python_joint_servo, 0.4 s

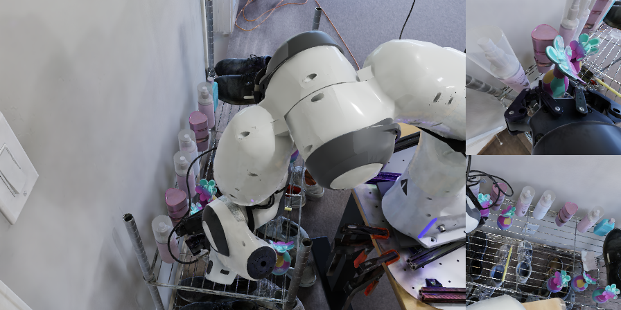R joints 21 56 -16 -120 -108 148 0, 489 -95 -144, 36 -63 -69, -86 -50 0, 62. Camera 448 477 856, -5 -64 -77, -100 8 -1
arm.servo_j([0.362, 0.986, -0.281, -2.091, -1.880, 2.576, 0.008])
arm.gripper.move(0.062)

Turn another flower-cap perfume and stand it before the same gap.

arm.servo_j([0.344, 1.082, -0.269, -2.005, -1.914, 2.602, 0.048])
arm.gripper.move(0.022)
